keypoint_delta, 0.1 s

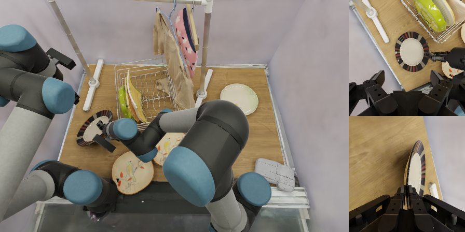R -331 865 383, -55 78 30, -68 -62 39, 6. L -407 624 422, -5 100 8, 85 9 -51, 85. Camera 981, -1 88 47, 100 1 0

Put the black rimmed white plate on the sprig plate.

R491482499497497503504504498 L500500500
